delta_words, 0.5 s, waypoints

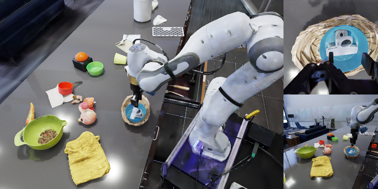R -19 792 676, 0 100 1, -33 1 -94, 49. Camera 928, 0 73 68, 100 0 0

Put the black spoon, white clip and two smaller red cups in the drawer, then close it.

R down 19 away 1 tipaway 0 open 1
